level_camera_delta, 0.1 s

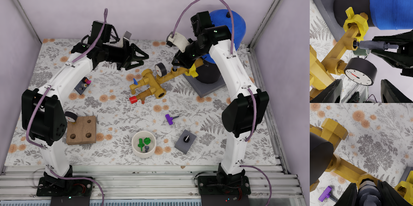R 111 707 592, -48 83 28, 48 -2 88, 21. L -18 684 576, 88 42 20, 44 -90 -5, 41. Camera 956, 3 87 49, 100 -4 0

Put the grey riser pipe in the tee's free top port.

R500499500499500500479 L500500500500500500501
